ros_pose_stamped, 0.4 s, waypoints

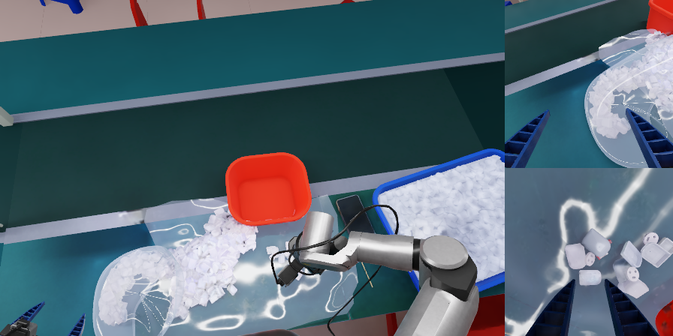R 310 -222 30, 0 0 -100, 82 57 0, 38. L 251 418 207, 76 -31 -57, -40 -92 -4, 102. Camera 142 -36 1115, 42 -7 -90, -16 -99 0
right_pose: {position: {x: 0.3095, y: -0.2220, z: 0.0296}, orientation: {x: -0.462, y: -0.887, z: 0.001, w: 0.000}}
right_gripper: {position: 0.0380}
left_pose: {position: {x: 0.2515, y: 0.4175, z: 0.2065}, orientation: {x: 0.865, y: -0.191, z: 0.457, w: 0.076}}
left_gripper: {position: 0.1022}

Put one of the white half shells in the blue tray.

right_pose: {position: {x: 0.3097, y: -0.2215, z: 0.0105}, orientation: {x: -0.462, y: -0.887, z: 0.001, w: 0.001}}
right_gripper: {position: 0.0376}
